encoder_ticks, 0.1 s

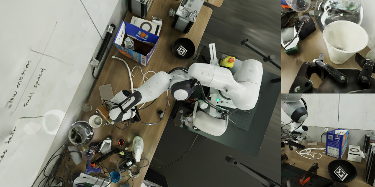R joints 11 89 46 -61 40 180 74, 678 522 47, 36 72 -59, 90 -44 0, 87. Camera 441 323 1407, 3 -7 -100, -91 -41 0
2169,3063,2573,1350,2500,4100,2890,87

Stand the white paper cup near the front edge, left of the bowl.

2122,3099,2641,1349,2482,4082,2819,87
